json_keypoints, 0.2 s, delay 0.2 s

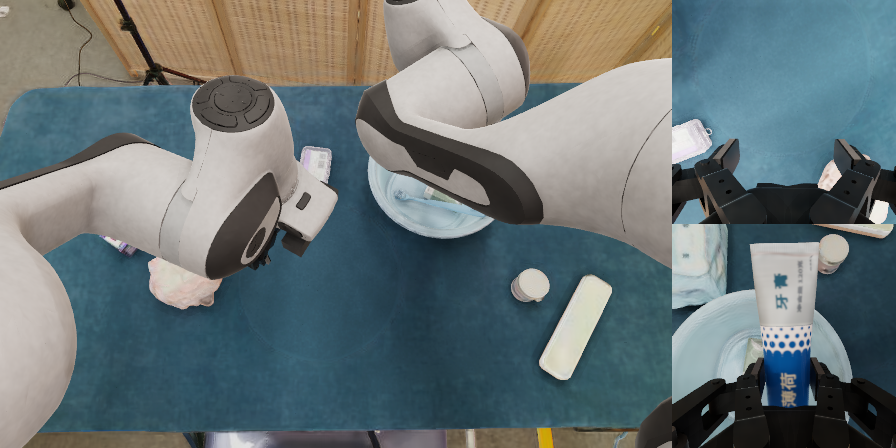R 561 -224 167, -15 -33 -93, -92 38 2, 38. L 452 53 164, 0 0 -100, -87 50 0, 83. Camera 215 -33 807, 37 0 -93, 0 -100 0
{"right": {"points": [579.1, -184.9, 278.8, 587.3, -235.4, 166.5, 534.2, -213.3, 167.5]}, "left": {"points": [452.2, 52.9, 284.5, 407.8, 78.3, 164.3, 497.0, 27.1, 164.6]}}

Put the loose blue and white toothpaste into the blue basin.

{"right": {"points": [642.5, -184.5, 225.8, 623.0, -238.2, 119.8, 605.6, -228.4, 119.9]}, "left": {"points": [452.3, 52.8, 284.5, 407.7, 78.2, 164.4, 497.0, 27.0, 164.5]}}
